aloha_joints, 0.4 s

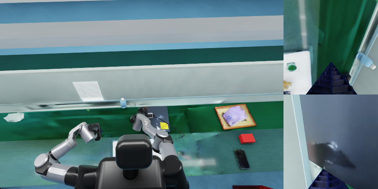R joints -65 -9 58 -37 -9 47 70, 609 -79 37, 68 -17 -71, -72 2 -69, 0. L joints -28 72 -22 -130 59 78 -63, 379 240 190, 39 -7 -92, 91 15 38, 0. Camera -139 -49 1429, 56 -2 -83, -5 -100 0
[-0.485, 1.248, -0.390, -2.271, 1.023, 1.369, -1.095, 0.00, -1.141, -0.152, 1.009, -0.647, -0.154, 0.823, 1.227, 0.00]

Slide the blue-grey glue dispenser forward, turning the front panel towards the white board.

[-0.485, 1.248, -0.390, -2.271, 1.023, 1.369, -1.095, 0.00, -1.038, -0.251, 1.041, -0.958, -0.088, 0.982, 1.293, 0.00]
